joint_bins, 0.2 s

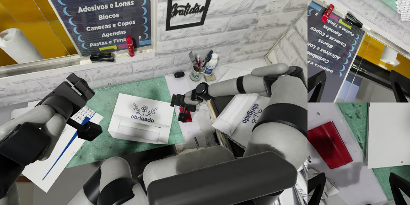R joints -64 43 -103 -91 -36 -3 -33, 356 -160 100, 13 8 -99, 44 89 14, 89. L joints 43 72 126 -141 29 -38 -89, 282 244 569, 77 -3 -64, -29 87 -39, 89. Camera 23 81 953, 42 -10 -90, -24 -97 0

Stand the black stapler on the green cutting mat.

123 114 114 152 114 99 139 253 128 128 128 128 128 128 128 252
